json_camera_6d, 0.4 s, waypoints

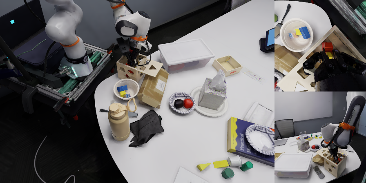R -51 -157 1076, -25 66 71, -32 -75 58, 30. Camera 834, 0 -62 -79
{"arm": {"position": [-0.051, -0.157, 1.076], "rotation": [-0.913, 0.077, -0.400, -0.318, -0.748, 0.582], "gripper": 0.030}}

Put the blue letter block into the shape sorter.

{"arm": {"position": [-0.049, -0.166, 1.066], "rotation": [-0.920, 0.094, -0.380, -0.317, -0.748, 0.583], "gripper": 0.045}}
